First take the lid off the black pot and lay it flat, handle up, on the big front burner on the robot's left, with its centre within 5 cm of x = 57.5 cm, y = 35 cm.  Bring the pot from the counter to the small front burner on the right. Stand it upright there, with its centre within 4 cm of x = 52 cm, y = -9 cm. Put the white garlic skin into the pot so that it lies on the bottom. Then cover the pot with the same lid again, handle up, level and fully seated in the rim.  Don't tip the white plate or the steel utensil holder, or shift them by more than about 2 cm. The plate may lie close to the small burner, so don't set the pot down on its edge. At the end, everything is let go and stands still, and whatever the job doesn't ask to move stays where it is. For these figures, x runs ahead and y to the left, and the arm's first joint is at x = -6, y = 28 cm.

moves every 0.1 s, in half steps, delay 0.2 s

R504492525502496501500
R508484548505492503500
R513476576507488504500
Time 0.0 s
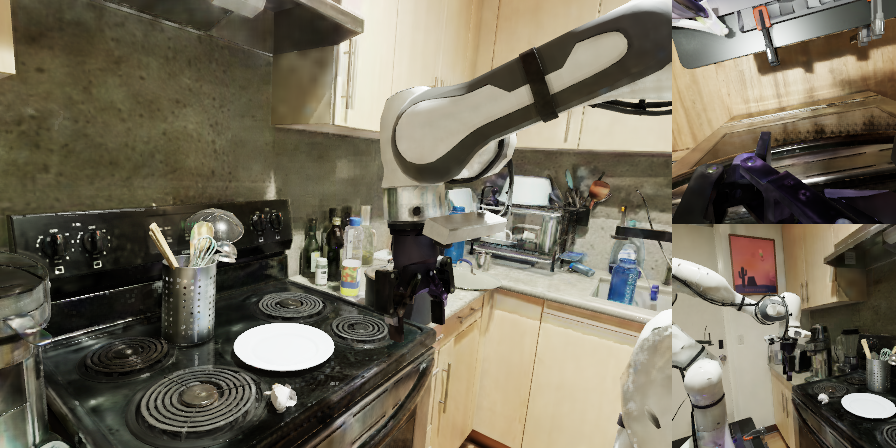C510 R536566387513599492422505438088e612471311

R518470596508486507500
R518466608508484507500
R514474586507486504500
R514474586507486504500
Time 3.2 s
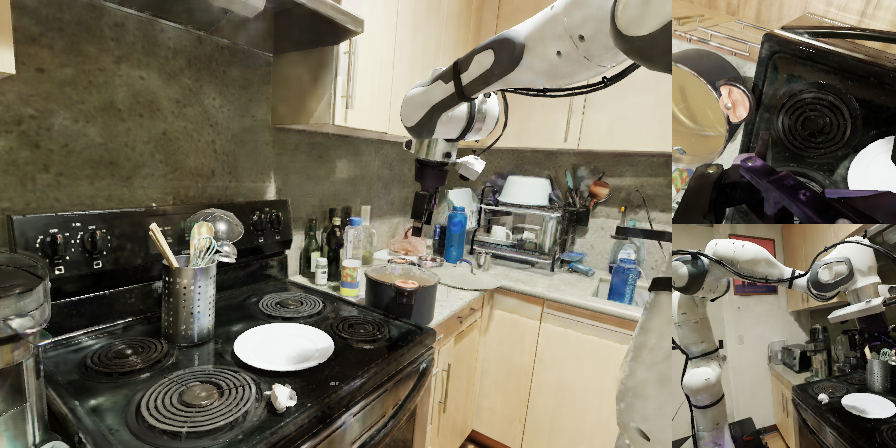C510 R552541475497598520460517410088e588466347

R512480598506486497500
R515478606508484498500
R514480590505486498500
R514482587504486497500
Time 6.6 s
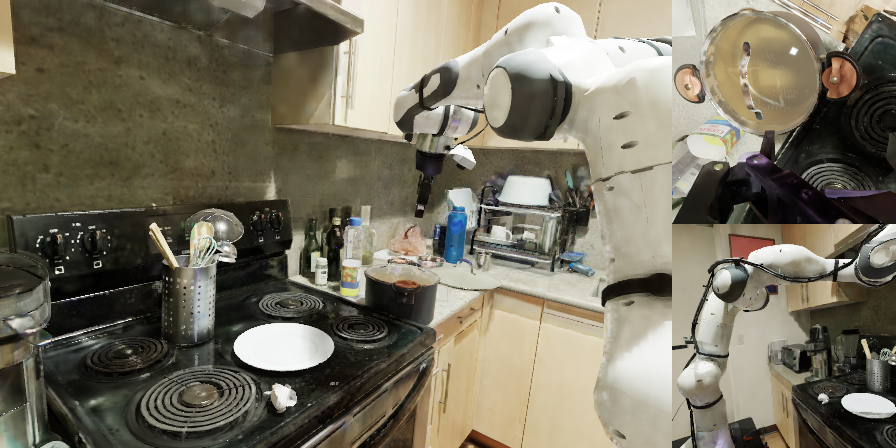C510 R558537511495596527479526406081e572478375

R502564574513494498489
R500562578513492498489
R500556575513492498492
R500556578515492497490
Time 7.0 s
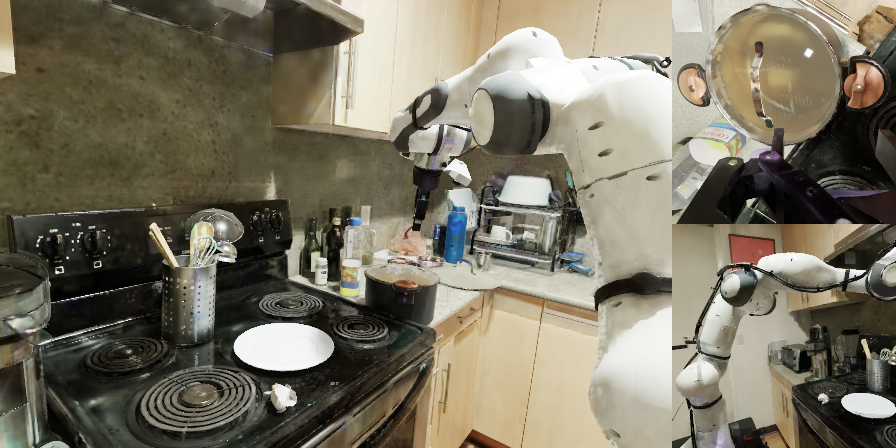C510 R559548521495595531483529406062e570484382

R500558582515492497490
R499554577515492497493
R499550572513494498491
R498542565513494498491
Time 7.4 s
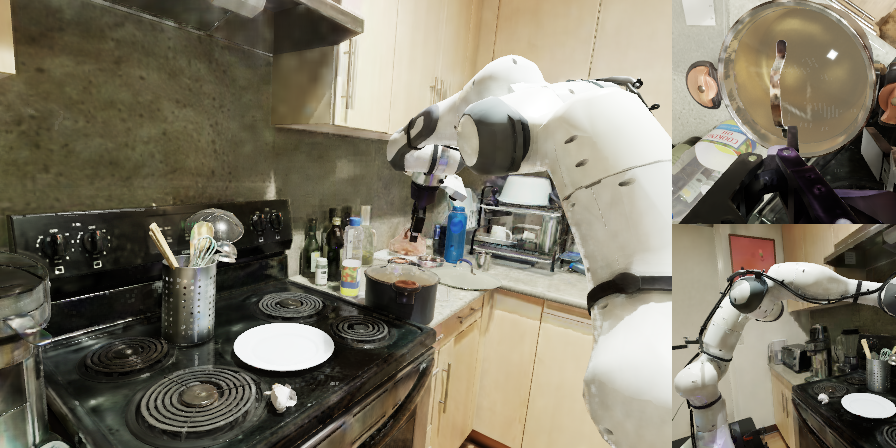C510 R559557530495594535486534407052e569489388

R496532557511496497494
R495524550511496497500
R493516542510496499500
R493508533510496499500
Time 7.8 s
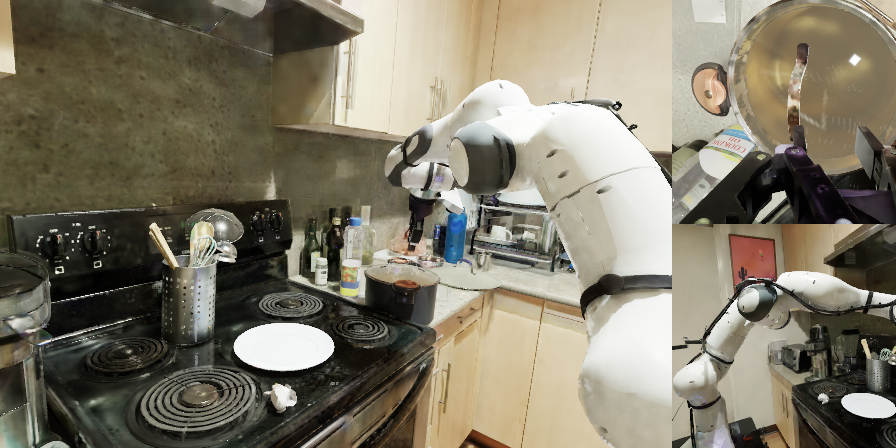C510 R560564537495593537488536408043e569495393

R495506529507496499500
R494504527507498499500
R494506527507498499500
R494508527507498499500
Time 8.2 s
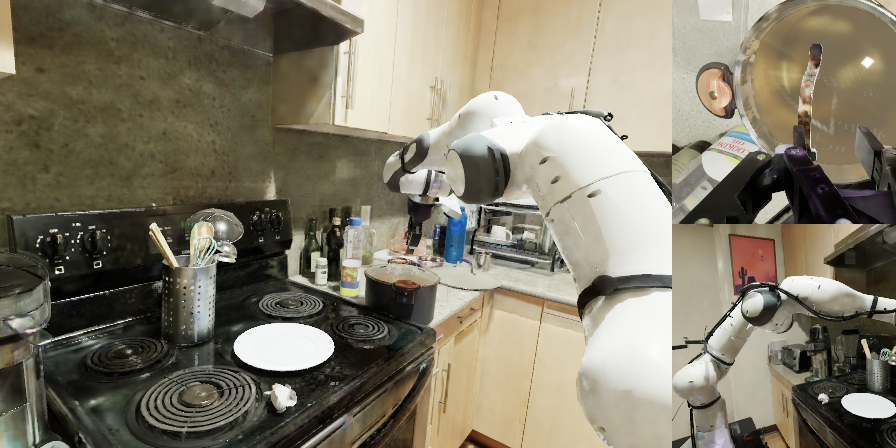C510 R560566540495592538489538408043e569498396

R494510527508496498500
R495506522508496498500
R494502519507498499500
R492496514507498499500
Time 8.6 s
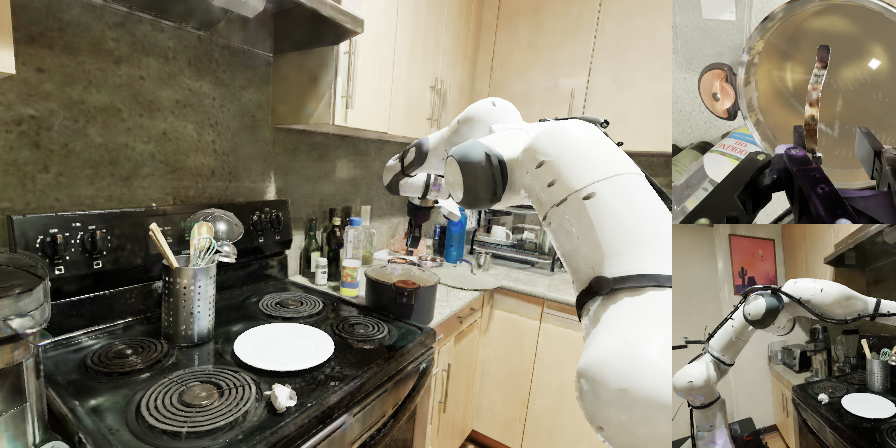C510 R560568542495592539490538408043e569500397

R493494512507498499500
R494492511507498499500
R492494510
R494496506
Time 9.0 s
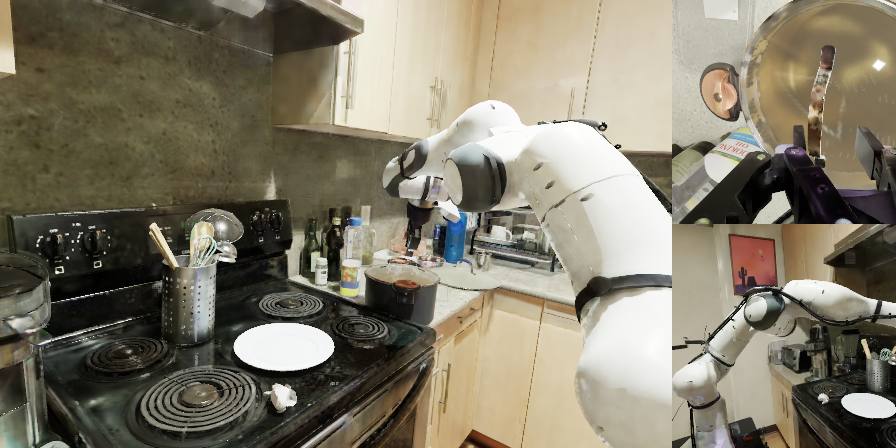C510 R560568543495591540491540409043e569501397

R496500503
hold
hold
hold
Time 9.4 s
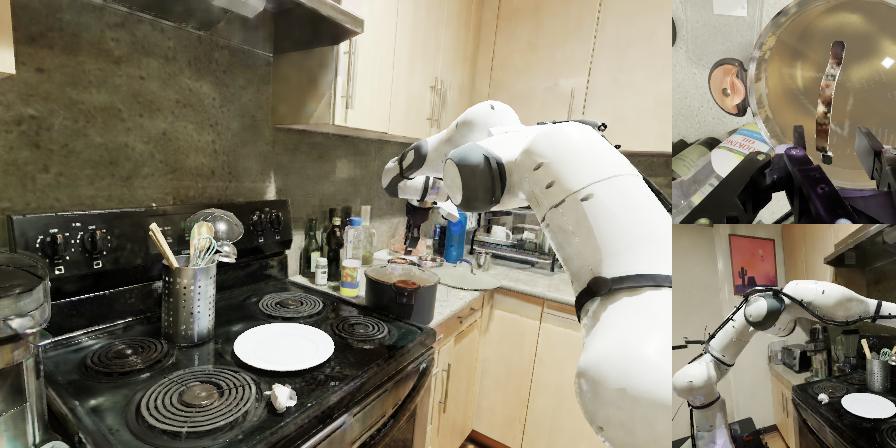C510 R559567544494591542491542409043e569501398

R500502496
R500500496
R500500496
R499498497
R497498496
R497498496
R497512505499502502500
R496526511
R497538519
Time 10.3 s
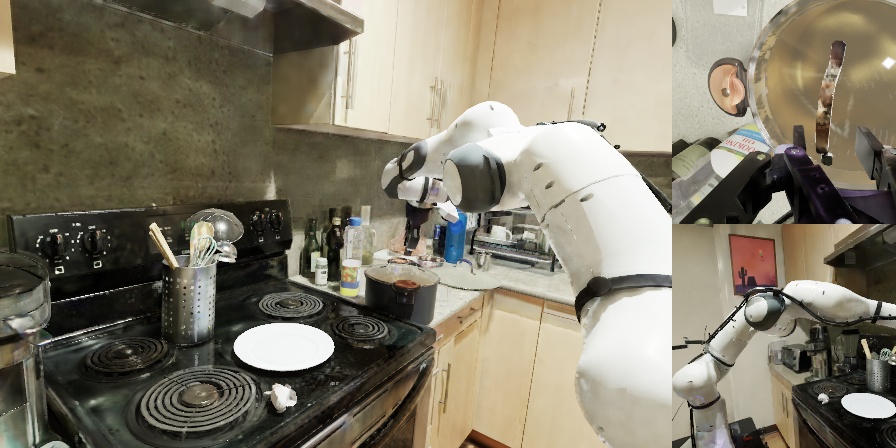C510 R559568544494591542491541409043e569502398

R495544525
R497546530
R497542535
R499536536
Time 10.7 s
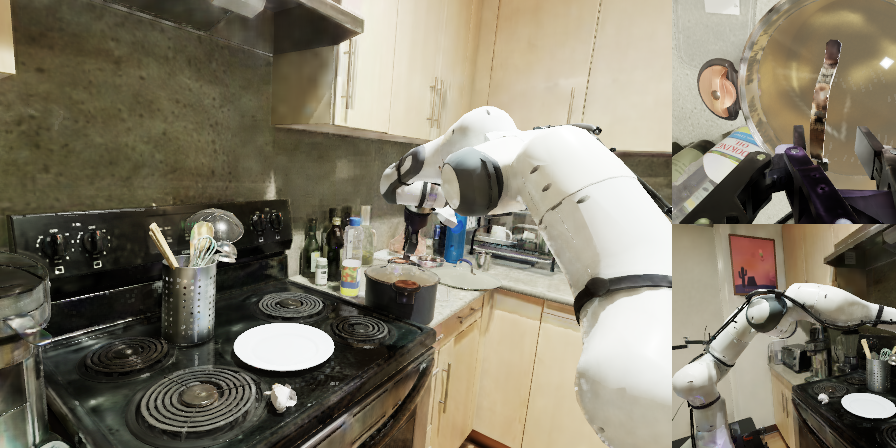C510 R558574544494591541491541409043e568504399

R500532537
R501520532
R502510526
R502502522501504503460
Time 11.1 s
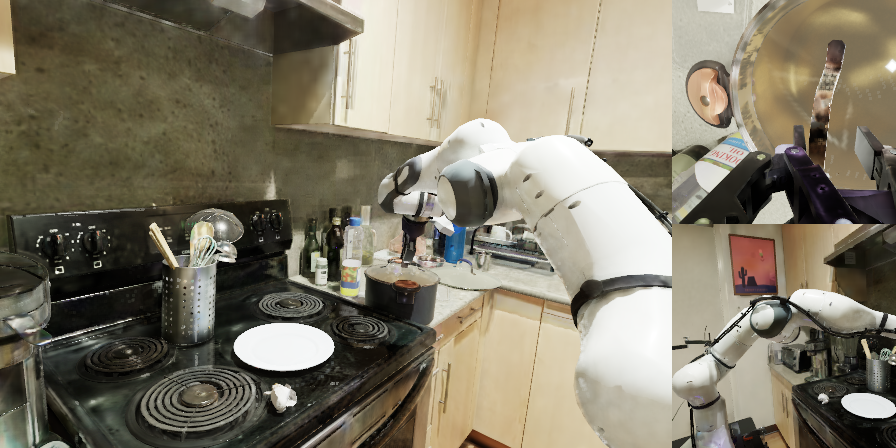C510 R558579546495591541492540409043e568507401

R501498519501504503460
R500498516501504503462
R501500514501504503472
R500502512499504502482
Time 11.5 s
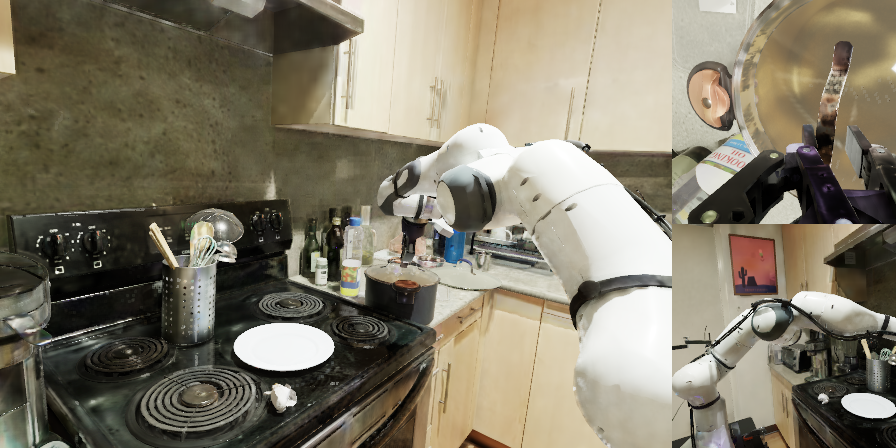C510 R558579548495591542492541409019e568509402

R501504507499502502487
R500504504497502501487
R501504503497502501487
R500490500
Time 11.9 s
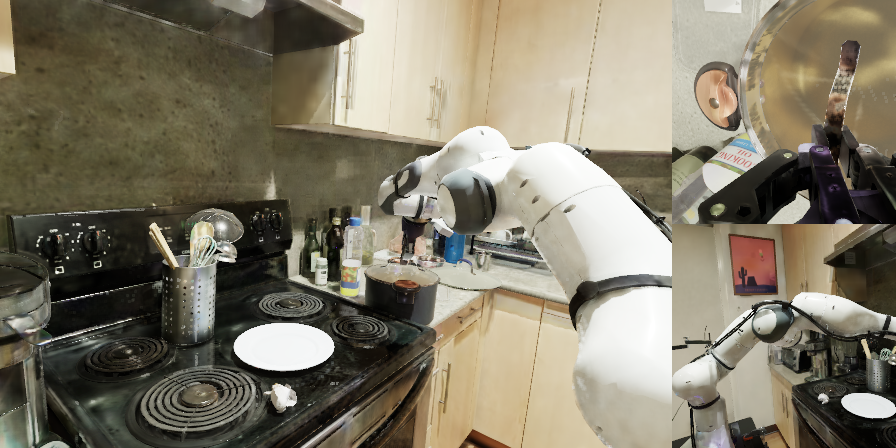C510 R558579549494590542490542410014e569510403

R500476500
R500460500
R501444498
R503416499
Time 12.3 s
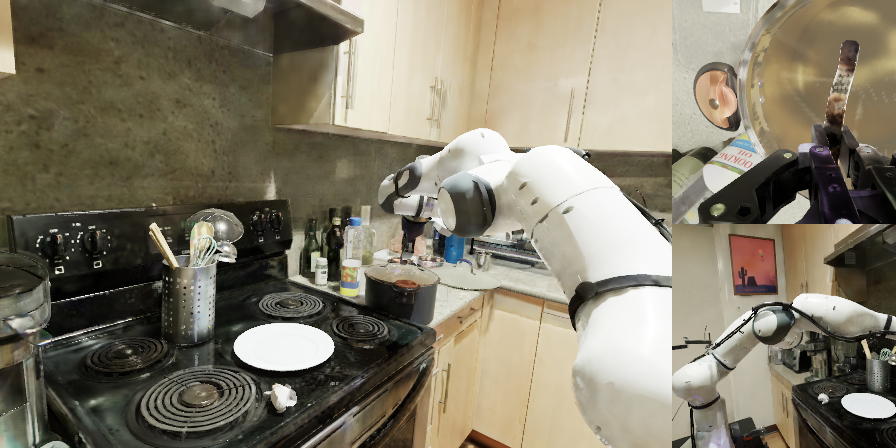C510 R558578549494591541489540409014e569511404

R502392501
R504386502
R504392500
R505416498
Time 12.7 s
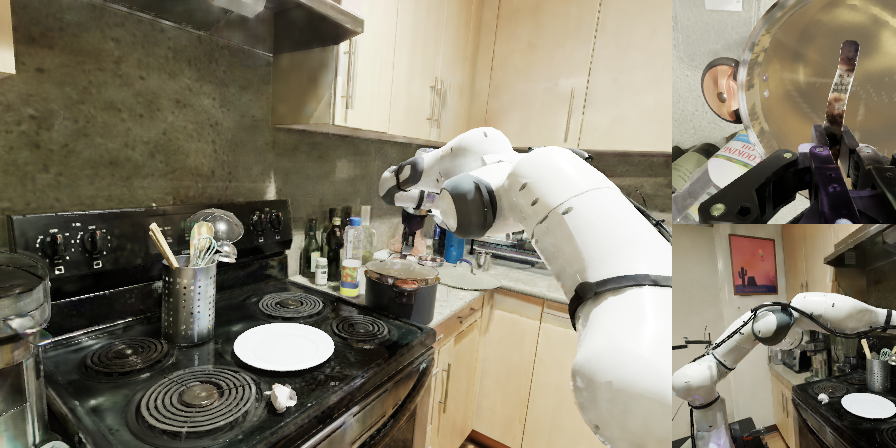C510 R557571549493591540489539409014e570512404

R506438497
R506454494
R506462494
R505464496
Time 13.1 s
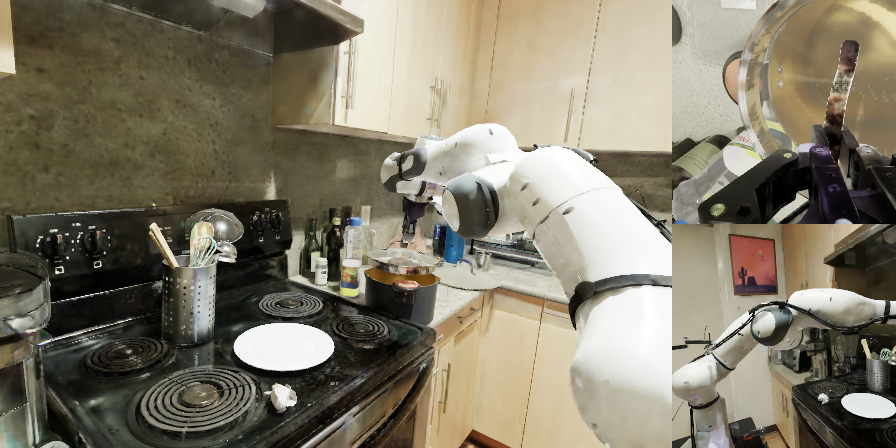C510 R557565550493591540489539409014e571512404

R503466495
R502470492
R500482491
R498494492
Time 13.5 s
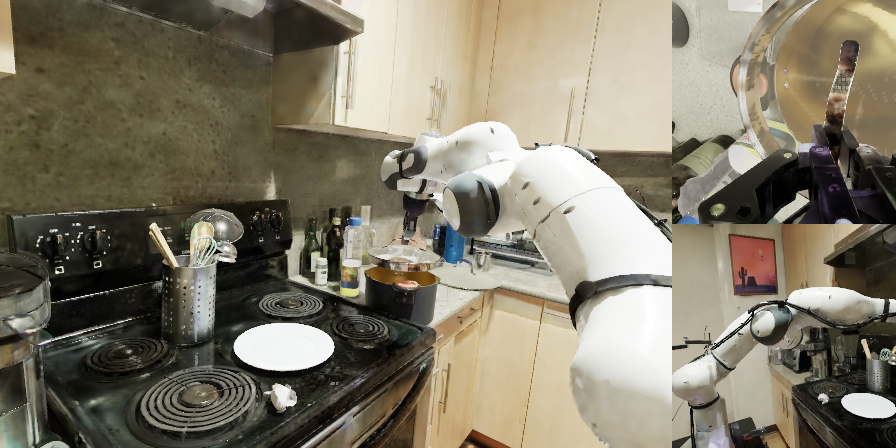C510 R558561550494591542490541409014e571511404

R498506492
R498512495
R497510496
R498504499
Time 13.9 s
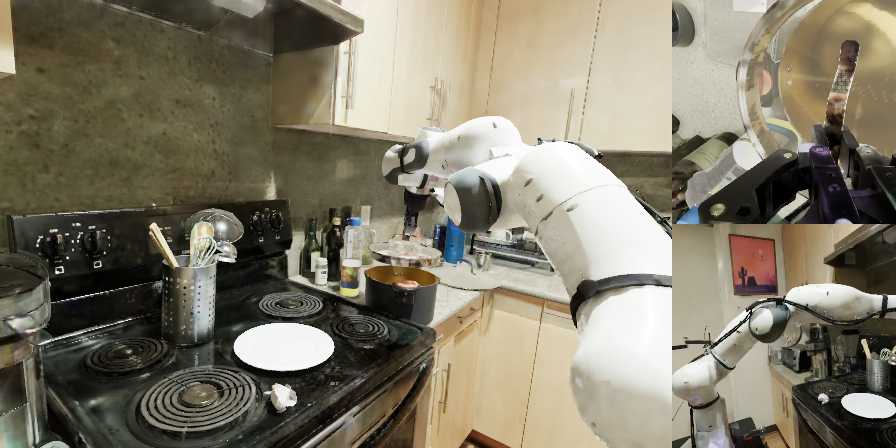C510 R558560549494591541490541409014e571509403

hold
R501494503
R503494504
R502496505
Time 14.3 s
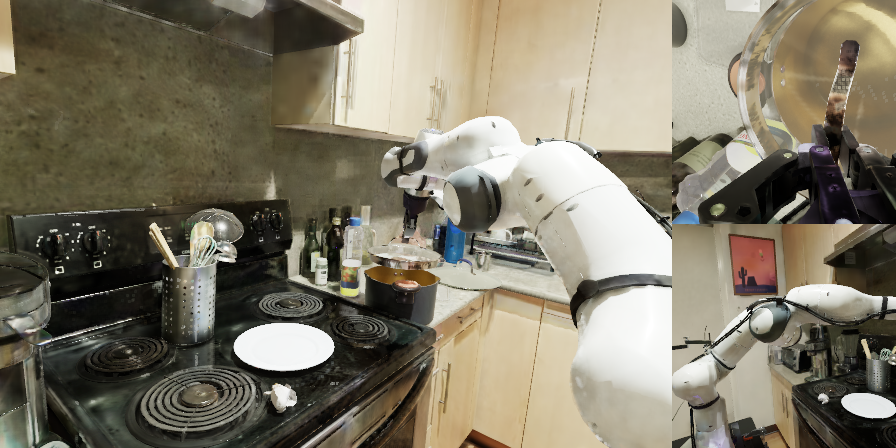C510 R558561549494591540490540409014e571509403

R502500505
R500502504
R501502503
hold
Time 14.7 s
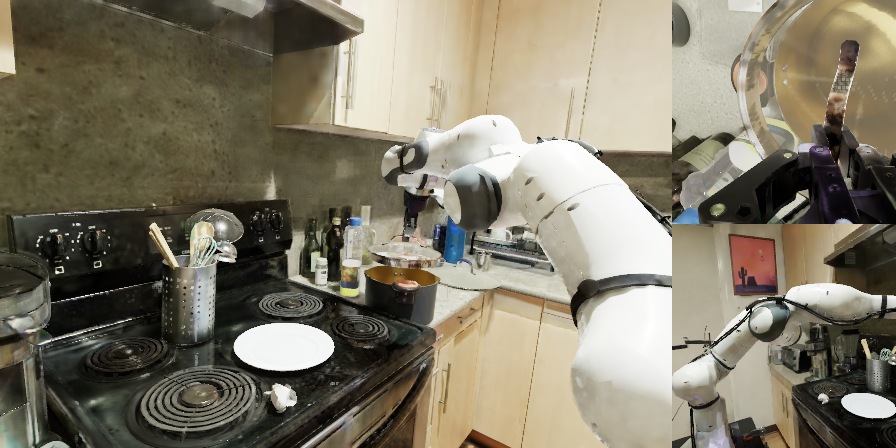C510 R558560549494591541490540409014e571509403

hold
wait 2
R486496481
R475492459
R461486433
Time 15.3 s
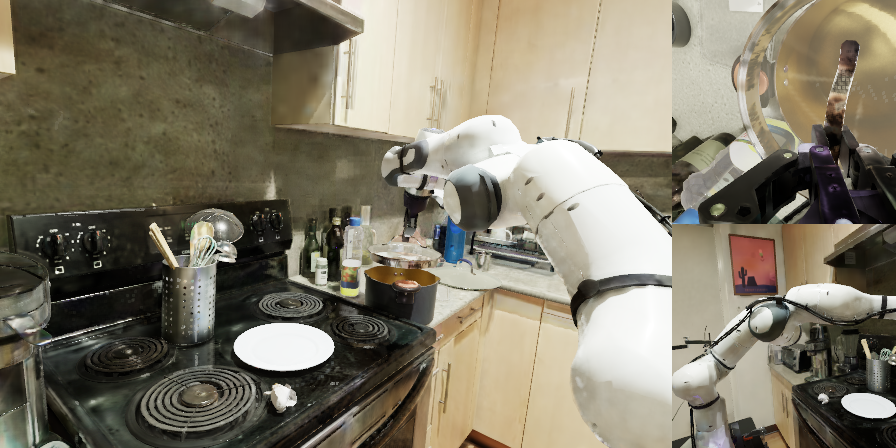C510 R558561549494591542490541409014e570507402

R455480411
R454476397
R472480414
R475484413
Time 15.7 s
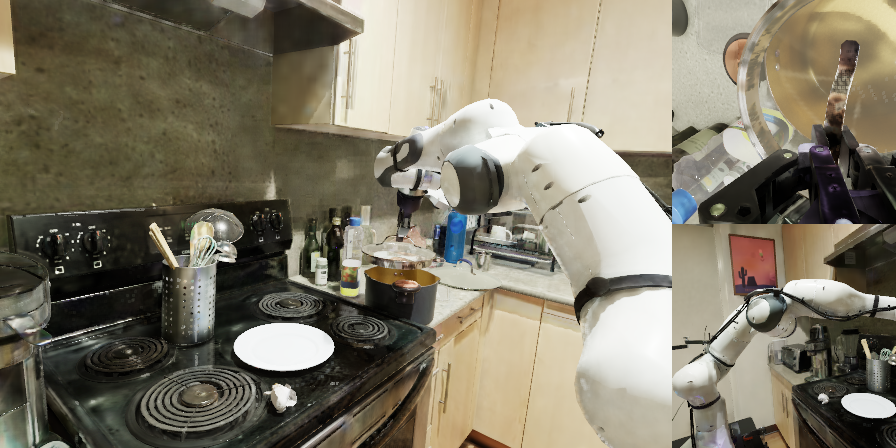C510 R550559542495590543491542410014e568499396

R475488413
R471490408
R475490425
R469490424
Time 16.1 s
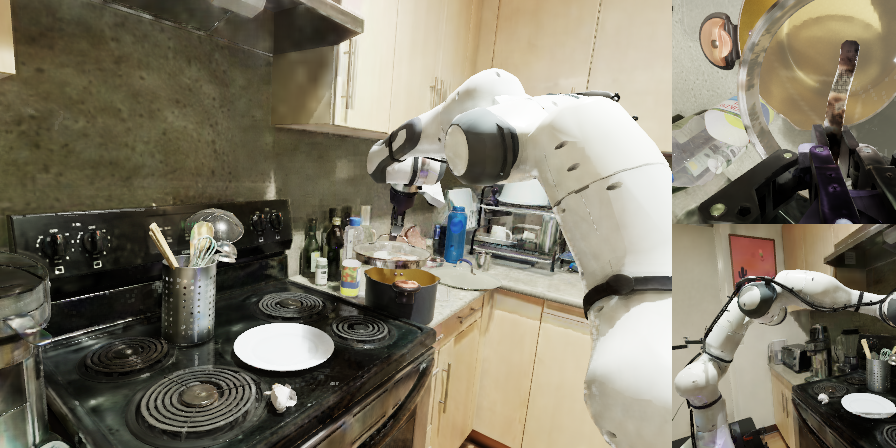C510 R543557529495591542491541409014e566488385

R466490422
R460492419
R470492433
R466492433
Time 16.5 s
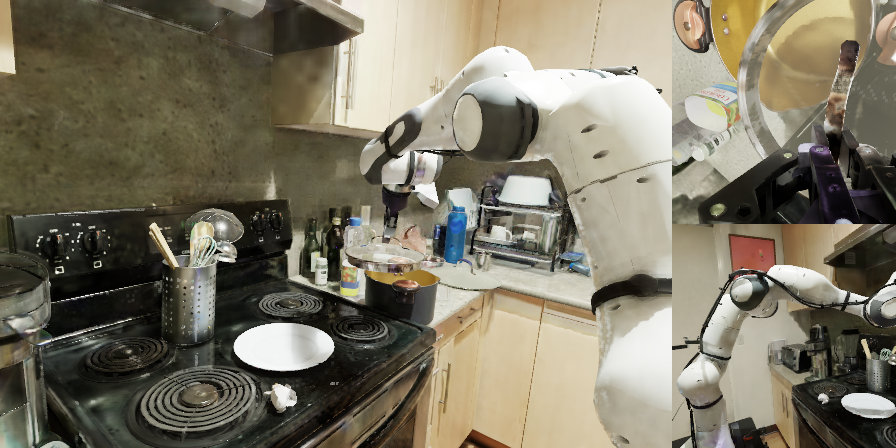C510 R537557520495591541491541409014e565483379

R466494433
R460494428
R470494442
R465494440
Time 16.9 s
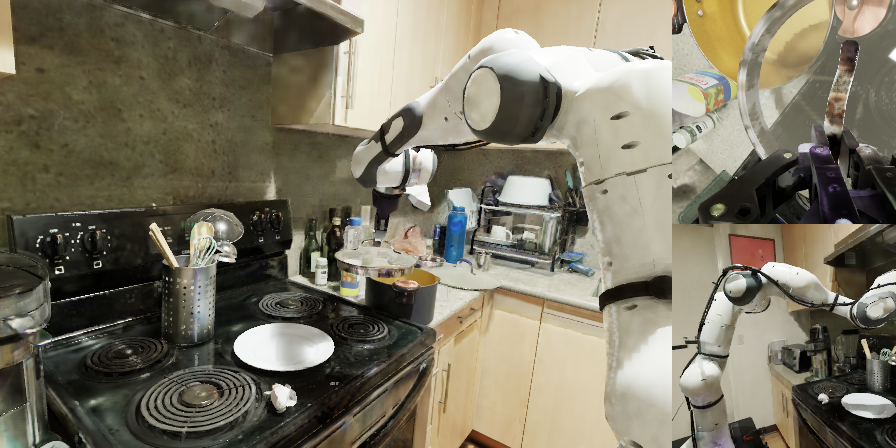C510 R530558510495591541491540409014e566478372

R465494440
R458494436
R469492449
R465492447
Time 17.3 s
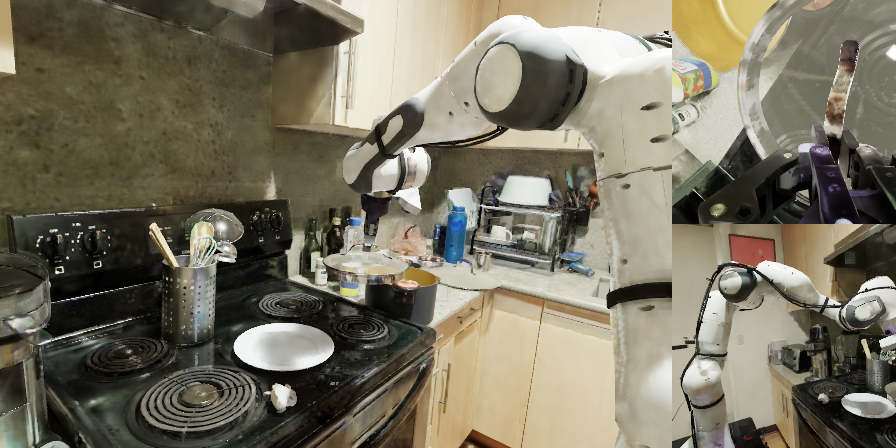C510 R522559501495591541491540409014e566475366

R464492446
R458494440
R466492454
R463492450
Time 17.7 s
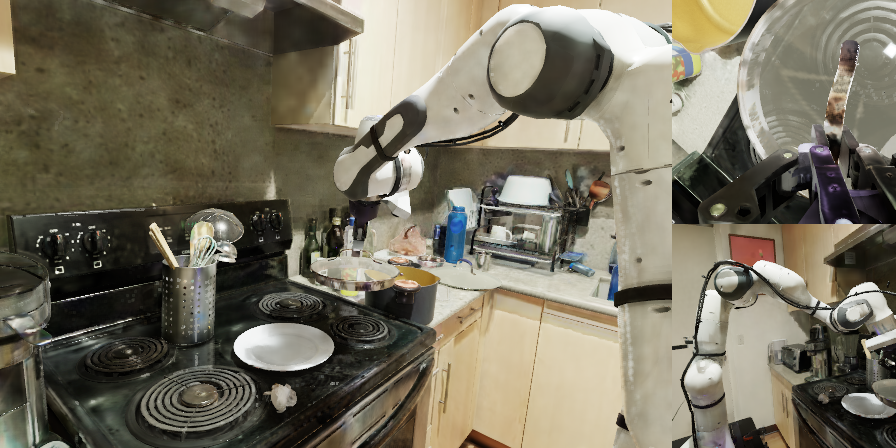C510 R515561491495591541491540409014e567473362

R462490449
R455492441
R463488455
R460490453
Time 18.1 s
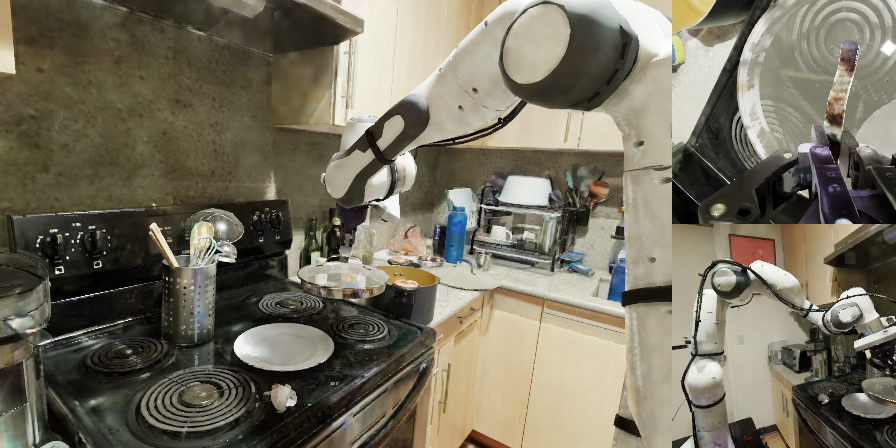C510 R508563482495591541491540409014e568471358

R458490452
R453490444
R464488457
R461488455
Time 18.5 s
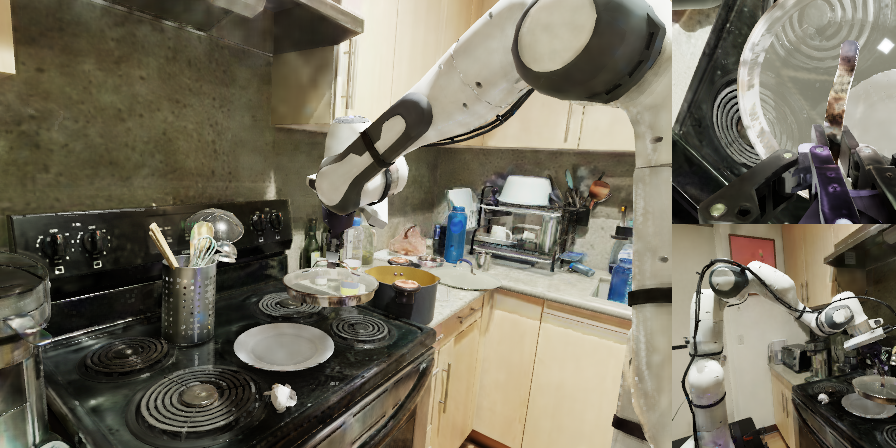C510 R500564473495591541491540409014e569470355

R459490454
R454492447
R463490459
R461490455
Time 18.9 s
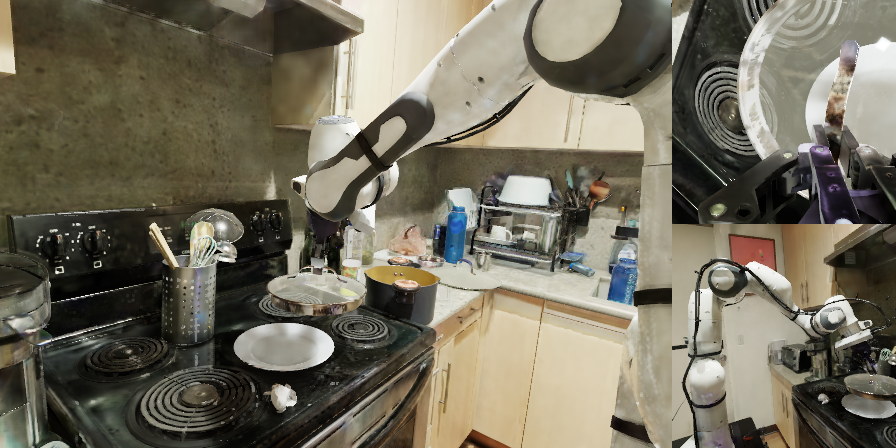C510 R492565464494591541491540409014e569469353

R461490455
R455490450
R467488461
R463488459
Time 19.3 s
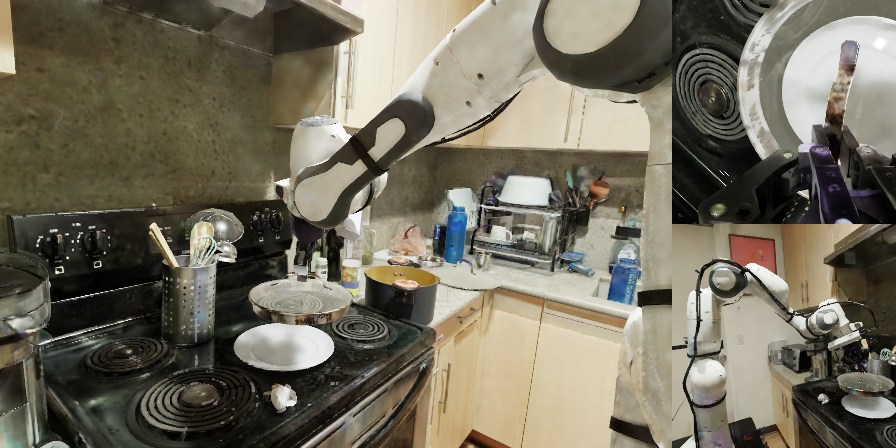C510 R484567455493591541491540409014e569469351

R462490456
R457490449
R468488459
R466490458
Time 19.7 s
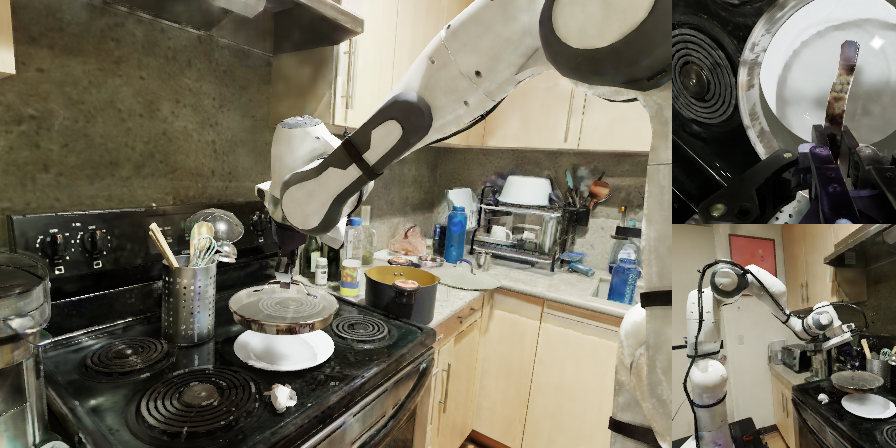C510 R475568444492591541492541409014e567469349

R464490457501506498490
R458492452501506498490
R466492466499506497490
R463492464499506497490
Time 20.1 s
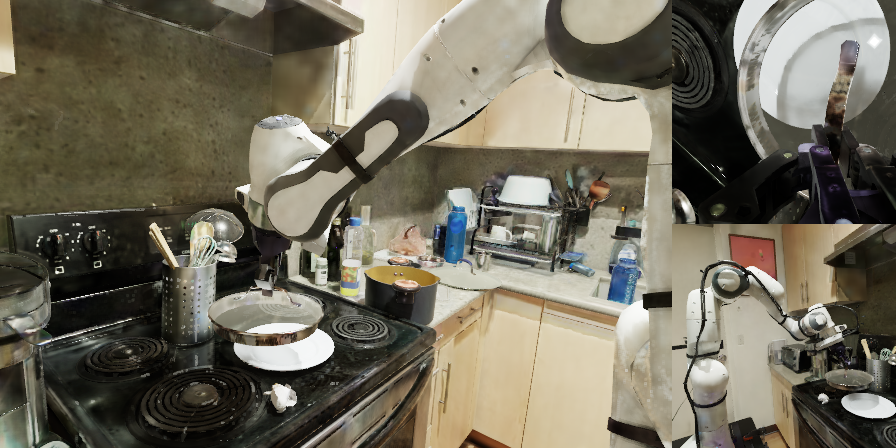C510 R469569436492591541491540409014e566469348

R458494463502506496490
R451496457502508496490
R457496470502508496490
R453502469502506496490
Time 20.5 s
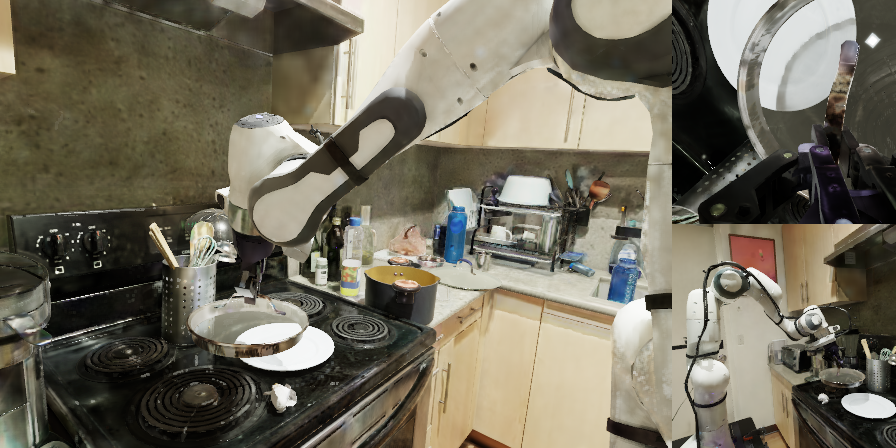C510 R463570427491591540491540409014e565469346

R448506474502506496490
R439512469503508495490
R450506484503508495490
R449522485503508495490
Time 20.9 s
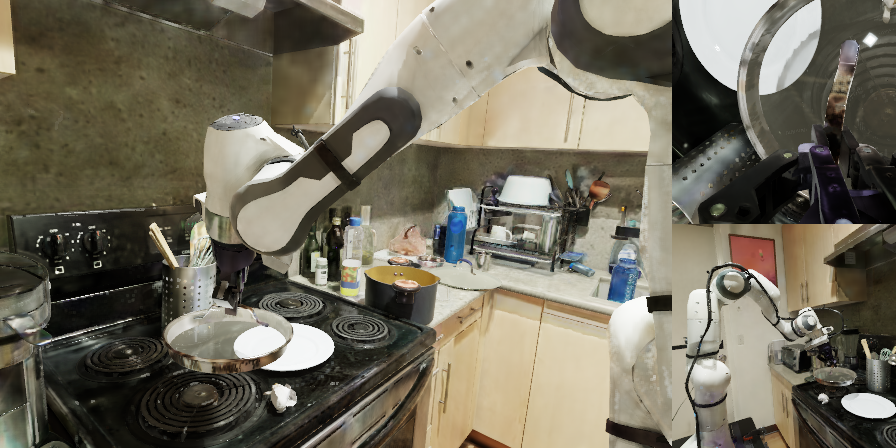C510 R456572417490591540491539408014e563469345

R448534490503508495490
R453540495503508495490
R453548499503506495490
R456548505504506497490
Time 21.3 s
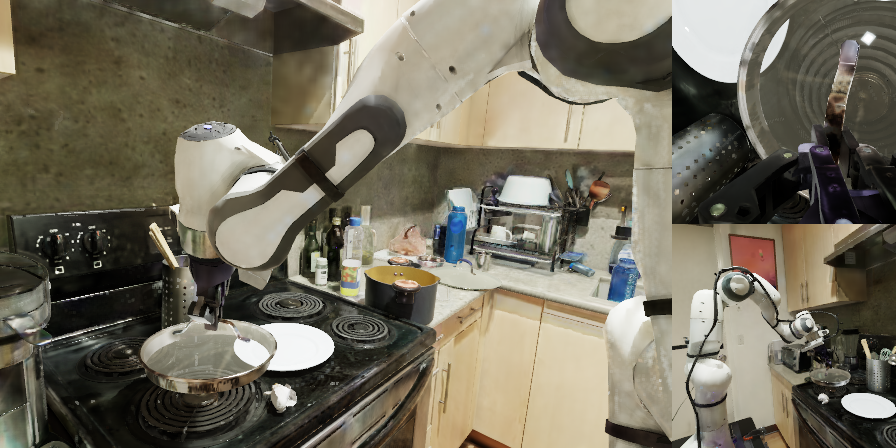C510 R451578410491591540491539408014e558471345

R461544513504506497490
R466532520503506499490
R471524523
R474518527
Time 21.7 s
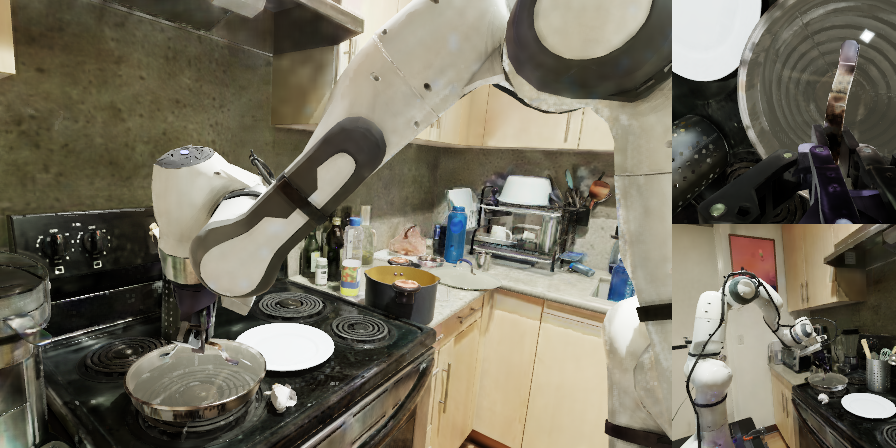C510 R447586407493592539491539408014e552474346

R478516527504504500490
R480510528
R481510526
R483510527
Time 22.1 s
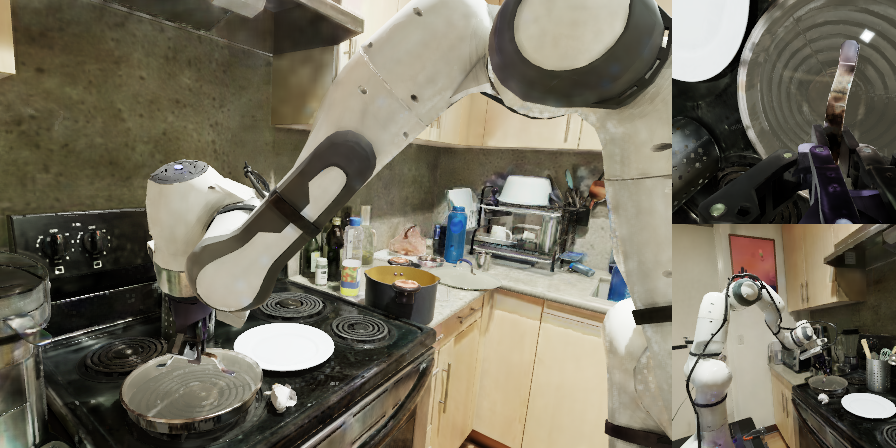C510 R446589407493592540491539408014e550475346

R483512527
R485514528
R485510528
R487506527
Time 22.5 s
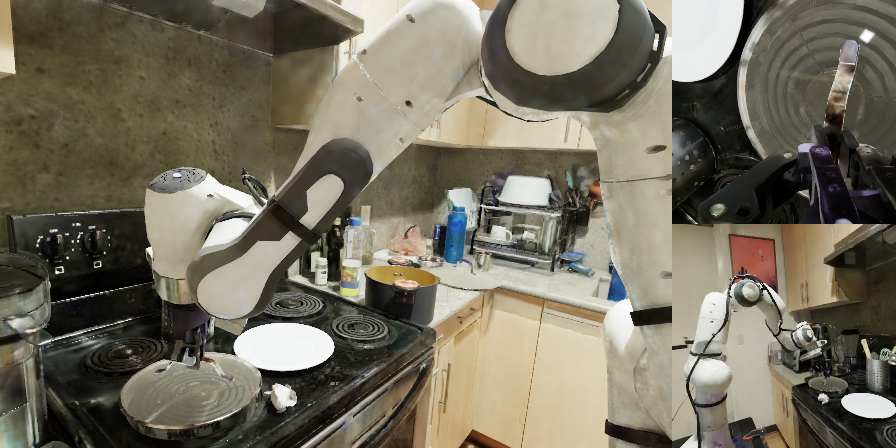C510 R446592406493591540491539408014e549475346

R487506527
R487506527
R487506527
R487506527
R490506526
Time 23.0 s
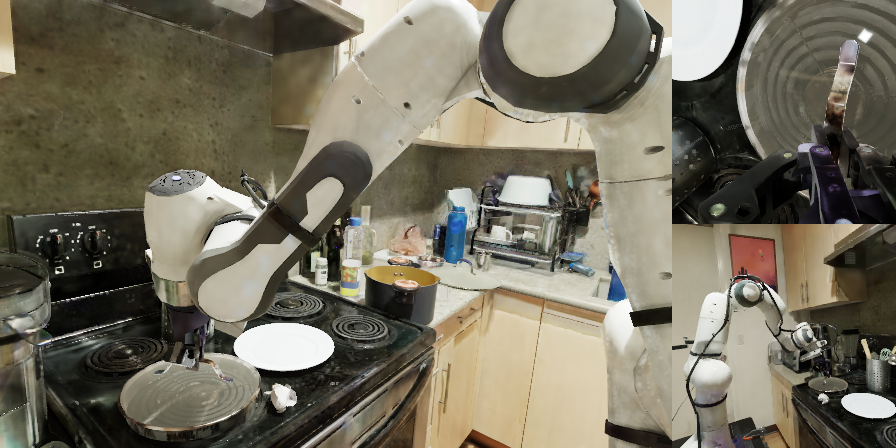C510 R445592407493591540491540409014e548476347

R493504521
R499502515
R501502510
R504502505
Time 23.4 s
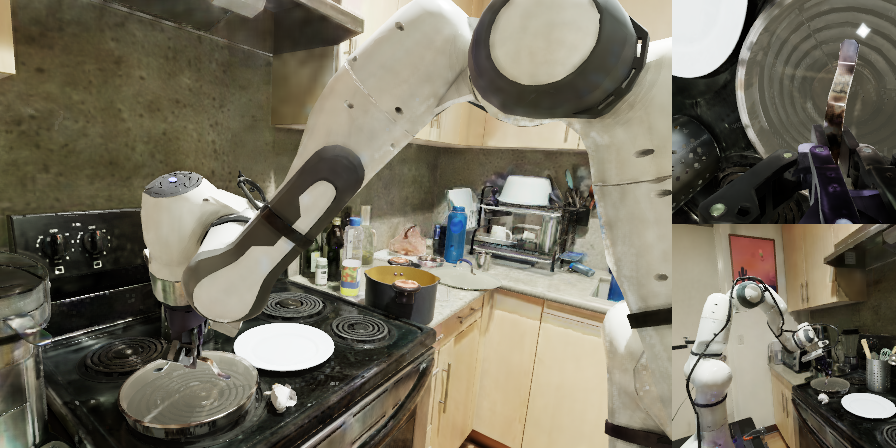C510 R443592409493591541490540409014e546477347

R505502503
R506502501
R506502501
R506500501
R504500502
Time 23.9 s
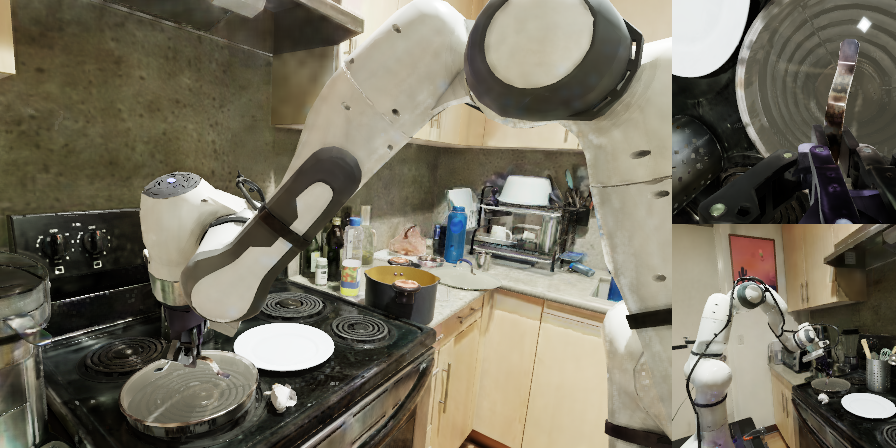C510 R444592410493591541489541409014e546477347

hold
hold
hold
R500500500500500500527
R500498500500500500527
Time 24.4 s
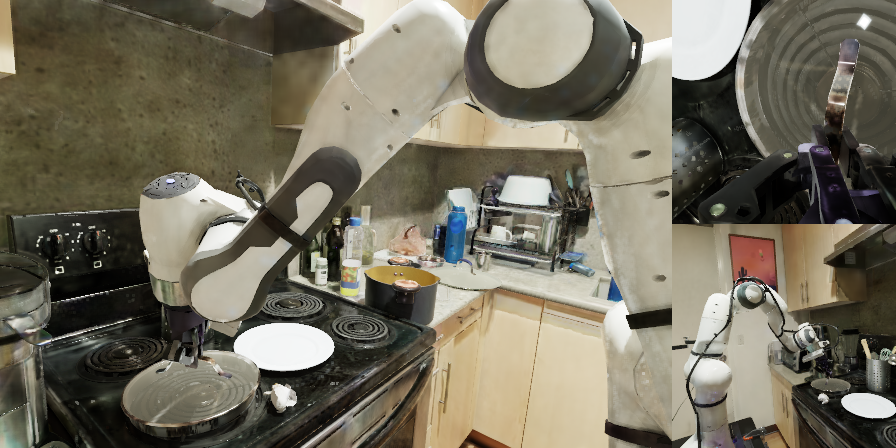C510 R444592410494591541489541409014e546477347

R500498500500500500526
R500502496500500500516
R503480479498498499506
R504458468
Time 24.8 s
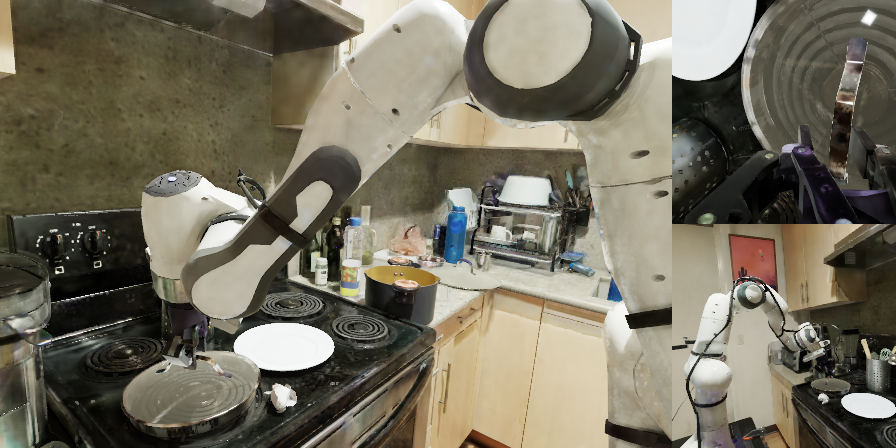C510 R444592411494591542489541409041e546477347

R526426482497502501500
R548402499495506504500
R566414525493510505500
R579440543490510506500
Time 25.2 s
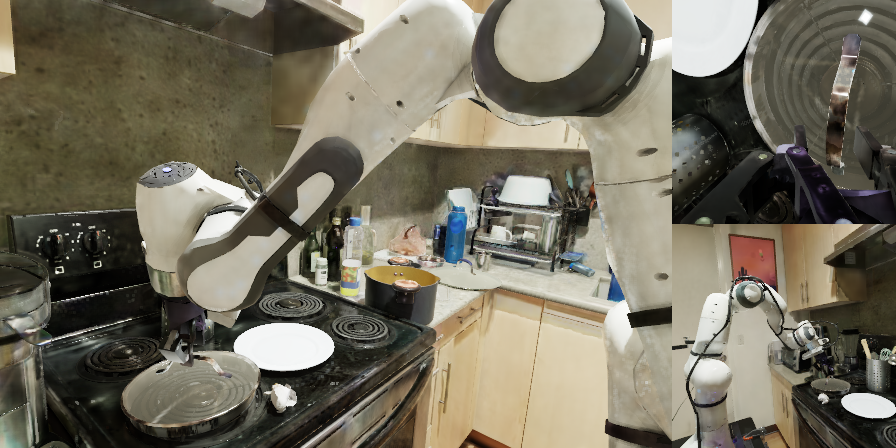C510 R445583411494590542486541410041e550475347

R585468554488510505500
R568490538489506503500
R562496536489506503500
R559494537490506506500
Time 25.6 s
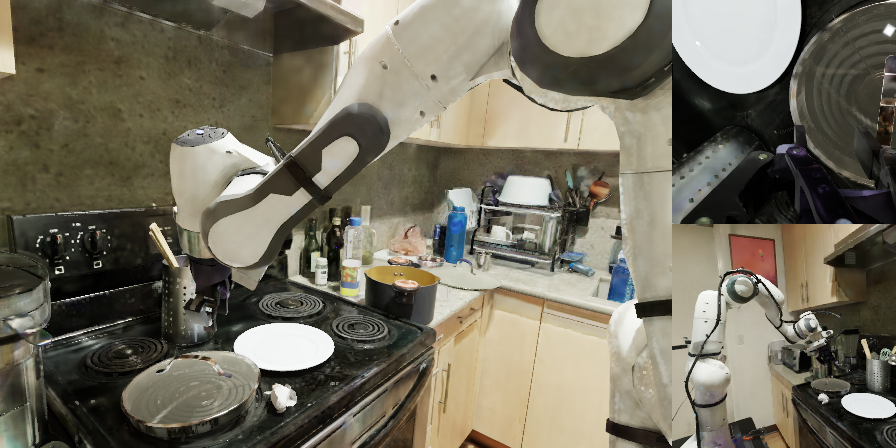C510 R454576420496591541480539410041e556472347

R562490545490506506500
R552490538492504507500
R553486541492504507500
R554486543491506509500
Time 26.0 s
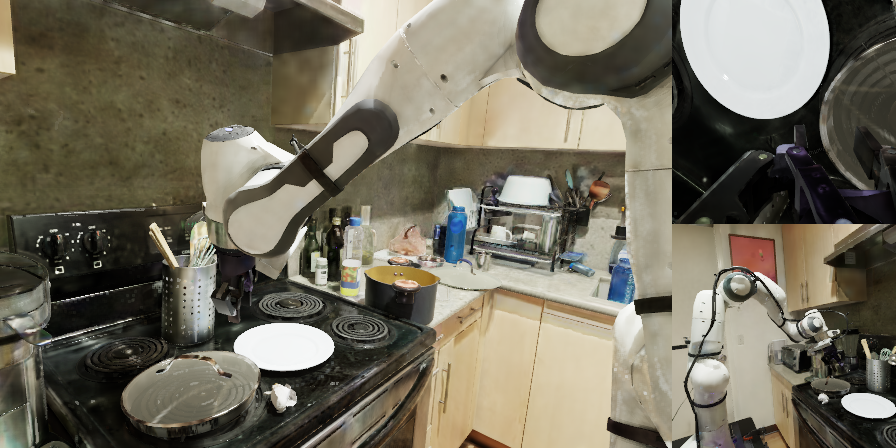C510 R463575430498592538474536410041e560471349

R558486548490506510500
R548488538492504510500
R549488540492504510500
R549490543492506510500
